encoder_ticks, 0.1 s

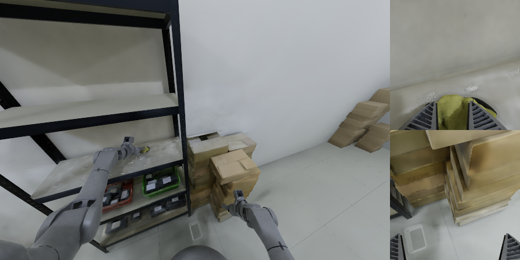R joints -68 0 0 -101 1 -54 -1, 435 -225 -219, 48 0 -88, -1 -100 0, 119. L joints 30 22 -11 -70 -4 38 -22, 757 462 29, 82 1 -57, 1 -100 0, 36. Base. Camera 58 25 636, 85 0 -53, 0 -100 0
1274,2053,2046,895,2054,1429,2038,119,2387,2297,1920,1252,2003,2477,1803,36,0,0,2048

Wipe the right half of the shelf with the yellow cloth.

1274,2053,2046,895,2054,1429,2038,119,2389,2309,1914,1259,2001,2470,1791,36,0,0,2048
